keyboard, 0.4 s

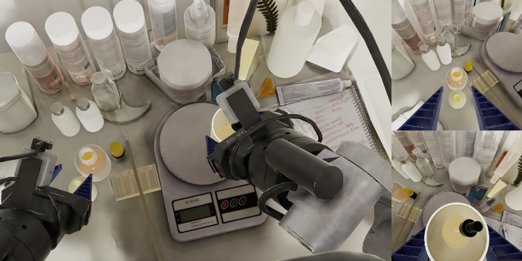R 49 748 257, -40 71 58, 82 0 57, 66. L -191 772 189, 24 64 73, 95 -1 -30, 50. Camera 885, 0 95 32, 100 0 0

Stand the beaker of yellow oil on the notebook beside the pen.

R> d84 f8 s12 e5 x17
